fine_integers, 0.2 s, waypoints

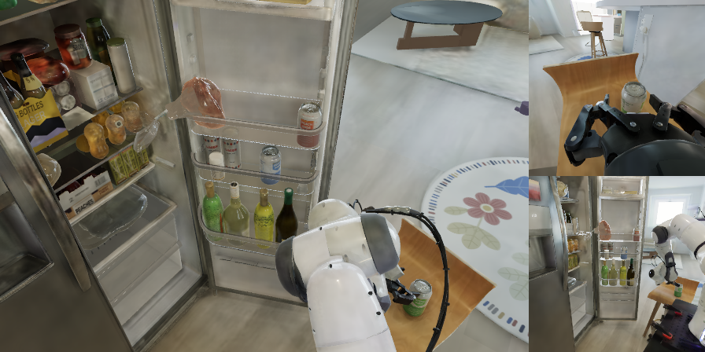R 259 -584 709, -42 -80 -44, -89 46 2, 88. Camera 25 220 1781, 56 -49 -67, -65 -76 0
25936,-58390,70853,11035,-17757,6600,8760

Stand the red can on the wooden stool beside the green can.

28702,-53285,79206,11120,-17593,6748,8760
